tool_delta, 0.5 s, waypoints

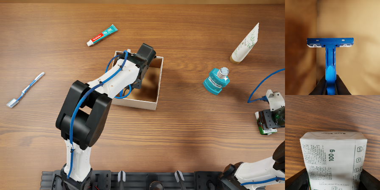R 471 904 179, 0 100 1, 99 0 12, 51. L -76 887 338, -29 93 21, 95 32 -7, 9. Camera 927, 0 95 30, 100 0 0

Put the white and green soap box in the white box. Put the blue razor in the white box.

R500500500500500500490 L491498507504499504491
